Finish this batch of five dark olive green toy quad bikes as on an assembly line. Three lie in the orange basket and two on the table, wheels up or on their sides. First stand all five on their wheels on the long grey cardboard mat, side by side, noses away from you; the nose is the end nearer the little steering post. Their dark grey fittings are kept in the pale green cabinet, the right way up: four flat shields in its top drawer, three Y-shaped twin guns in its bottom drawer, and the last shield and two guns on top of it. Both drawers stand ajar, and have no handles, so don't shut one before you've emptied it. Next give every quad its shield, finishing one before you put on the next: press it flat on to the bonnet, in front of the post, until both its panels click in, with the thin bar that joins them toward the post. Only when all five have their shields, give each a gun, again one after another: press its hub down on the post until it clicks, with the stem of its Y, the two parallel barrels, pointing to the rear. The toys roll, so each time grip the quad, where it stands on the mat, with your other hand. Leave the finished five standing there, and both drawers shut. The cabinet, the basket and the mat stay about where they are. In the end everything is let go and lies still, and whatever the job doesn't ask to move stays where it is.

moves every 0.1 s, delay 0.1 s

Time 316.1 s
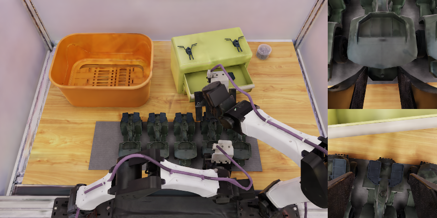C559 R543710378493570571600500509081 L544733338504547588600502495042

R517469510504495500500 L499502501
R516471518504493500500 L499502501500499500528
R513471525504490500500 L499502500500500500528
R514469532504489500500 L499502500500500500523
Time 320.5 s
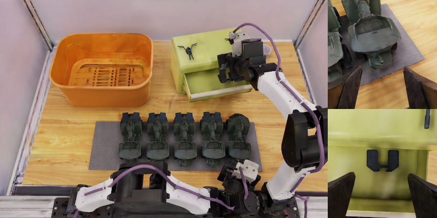C559 R562704414482567572597500524078 L565728331539522589591503459062

hold
R500507505 L500503505503494499500
R499514509 L501506508506490498500
R498520513 L501505508505490497500
R497526516 L502499506504492497500
R497525517 L503487504503494495500
R497521517 L505481504502495494500
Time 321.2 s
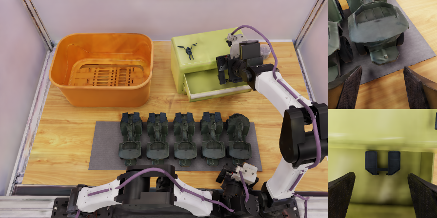C559 R562711416483569570597500524078 L564734333534520592593507464062

R498511515504500501500 L505483503502496494500
R498504512504500501500 L504485503502496495500
R498500509504500501500 L503488502501497496500
R499499508503500501500 L502492501501498497500
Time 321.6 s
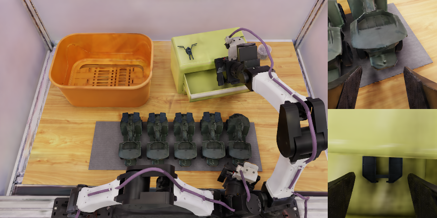C559 R562714418482568571597500524078 L565730333532517593594504467062

R499500507 L502499505501497498500
R499501507 L502506508502496499500
R499501506 L503510511502496499500
R499501504 L502514512501497501500
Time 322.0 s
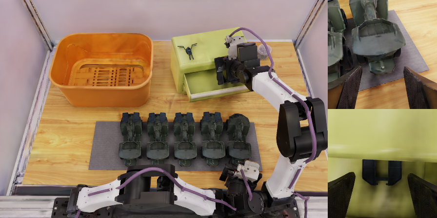C559 R562714419482567572597500524078 L566729335529514595596501471062

R500500502 L501514511
R500498501 L501508507
R499501502 L502504503
R499505503 L502504500
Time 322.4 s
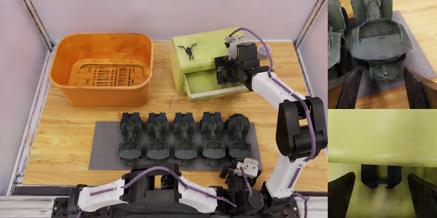C559 R562714420482566573597500524078 L566732338526514595596501473062

R498507504 L502504499
R498508504 L502505499
R498505502 L501505499
R499501501 L501505498
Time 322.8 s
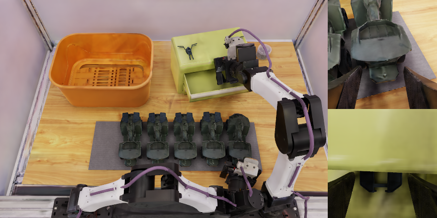C559 R562716421482567572597500524078 L566732338527514595596502473062

R499499501 L501504499
L501503498
L501502499
L501501499
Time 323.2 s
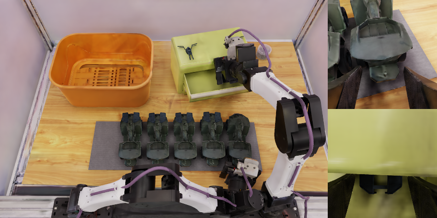C559 R561716421482566573597500524078 L566732338527514595596503473062

L501501499
L501501499
hold
hold
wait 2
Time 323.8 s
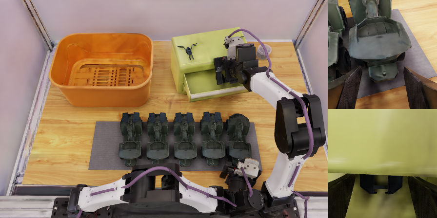C559 R561716421482566573597500524078 L566733338527515595596503472062

hold
R499500499500500500471 L500500500501500500467
R499500500500500500471 L500500500501500500467
R500500499500500500479 L499500500500500500477
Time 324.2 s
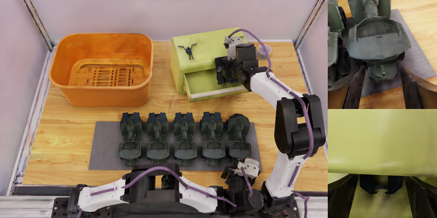C559 R561716421482566573597500524066 L567733338528514595596503472049

R499500500500500500486 L499501500500500500484
R500500500500500499486 L498501500500500500484
R500500500500500499486 L498501500500500500484
R501489495
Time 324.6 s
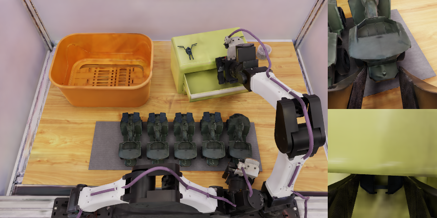C559 R561716421482566573597500524063 L567733338528514595596503471046

R502477490
R504466485
R504455480
R505445480
